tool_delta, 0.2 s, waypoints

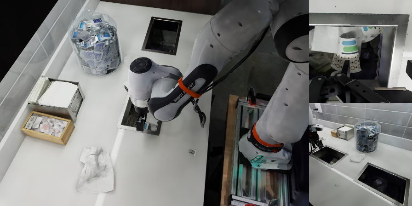R -44 883 488, -1 100 -1, -18 -1 -98, 88. Camera 905, 0 84 55, 100 0 0

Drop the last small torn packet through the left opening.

R494480505501501497499
